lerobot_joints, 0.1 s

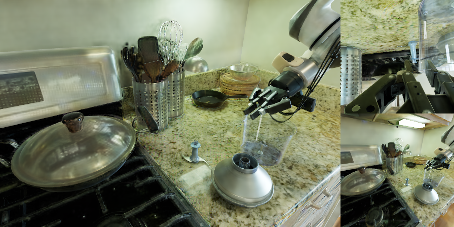R joints -22 25 4 -123 63 112 -141, 536 35 103, 11 84 -53, -98 17 6, 26. Camera 196 500 381, 78 -43 -47, -49 -87 -1
{"j1.pos": -22.0, "j2.pos": 24.7, "j3.pos": 4.4, "j4.pos": -122.6, "j5.pos": 63.1, "j6.pos": 112.2, "j7.pos": -140.9, "grip.pos": 30}

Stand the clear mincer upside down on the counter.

{"j1.pos": -21.9, "j2.pos": 24.5, "j3.pos": 4.3, "j4.pos": -123.0, "j5.pos": 63.0, "j6.pos": 112.4, "j7.pos": -140.8, "grip.pos": 30}
